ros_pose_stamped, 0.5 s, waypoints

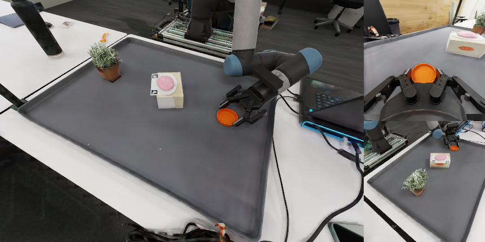R 561 331 21, 66 -55 -51, -64 -77 0, 71. Camera 921 311 408, -55 -24 -80, -43 90 3
pose: {position: {x: 0.5607, y: 0.3308, z: 0.0207}, orientation: {x: 0.818, y: -0.298, z: 0.463, w: 0.169}}
gripper: {position: 0.0706}

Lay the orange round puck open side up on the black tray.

pose: {position: {x: 0.5606, y: 0.3307, z: 0.0206}, orientation: {x: 0.818, y: -0.298, z: 0.463, w: 0.169}}
gripper: {position: 0.0848}
